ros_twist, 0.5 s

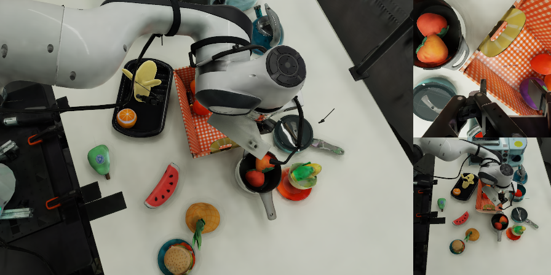R 695 -136 158, -6 13 -99, -54 83 14, 59. Camera 499 -375 963, 12 27 -95, 92 -39 0

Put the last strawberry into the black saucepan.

twist: {linear: {x: -0.019, y: 0.104, z: -0.007}, angular: {x: 0.02, y: 0.10, z: 0.09}}
gripper: {position: 0.063}
